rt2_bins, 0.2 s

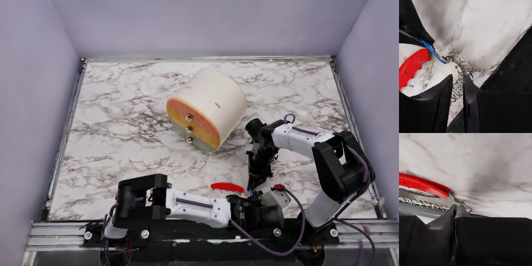R 155 -139 30, -25 25 -94, -16 -96 -21, 3. L 80 -127 45, 52 -42 -75, -80 -55 -25, 16. Camera -164 38 965, 49 0 -87, -1 -100 0

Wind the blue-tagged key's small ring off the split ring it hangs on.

0 128 128 128 128 128 128 255 128 128 128 128 127 130 211
